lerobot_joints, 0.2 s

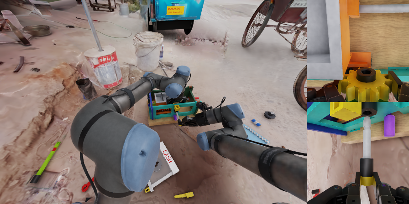R joints -75 -100 -133 -12 131 20, 455 -139 133, 14 72 -68, 13 -70 -71, 20. L joints -114 -127 -70 -74 92 -35, 605 -107 121, -1 4 -100, 17 -98 -4, 67. Camera 94 4 750, 66 6 -75, 6 -100 -3
{"right_j1.pos": -74.9, "right_j2.pos": -99.6, "right_j3.pos": -133.1, "right_j4.pos": -11.8, "right_j5.pos": 131.4, "right_j6.pos": 20.0, "right_grip.pos": 23, "left_j1.pos": -114.2, "left_j2.pos": -127.0, "left_j3.pos": -70.3, "left_j4.pos": -74.3, "left_j5.pos": 92.2, "left_j6.pos": -35.4, "left_grip.pos": 76}

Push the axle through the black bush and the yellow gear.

{"right_j1.pos": -75.1, "right_j2.pos": -100.0, "right_j3.pos": -132.5, "right_j4.pos": -12.1, "right_j5.pos": 131.5, "right_j6.pos": 19.8, "right_grip.pos": 0, "left_j1.pos": -114.2, "left_j2.pos": -127.0, "left_j3.pos": -70.3, "left_j4.pos": -74.3, "left_j5.pos": 92.2, "left_j6.pos": -35.4, "left_grip.pos": 30}
